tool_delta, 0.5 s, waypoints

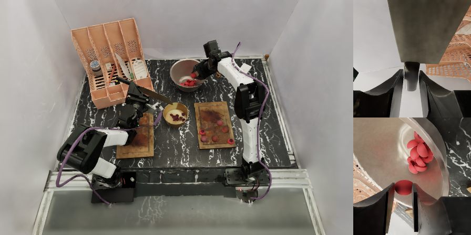R 100 842 728, -24 85 48, 46 53 -71, 26. L -204 743 574, 12 -4 99, -31 95 8, 22. Camera 971, -1 88 48, 100 1 0

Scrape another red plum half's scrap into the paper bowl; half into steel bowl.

R510488504505501499516 L501500500500500500478
